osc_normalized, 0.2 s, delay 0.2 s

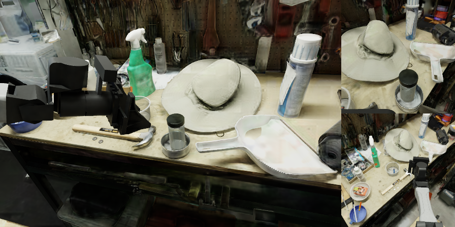R 380 -402 132, 64 -68 -35, -74 -67 -3, 73. Camera -35 -620 468, 77 25 -58, 26 -96 -8

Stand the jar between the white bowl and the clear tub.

[-0.007, -0.036, -0.004, -0.008, 0.010, -0.011, -0.98]
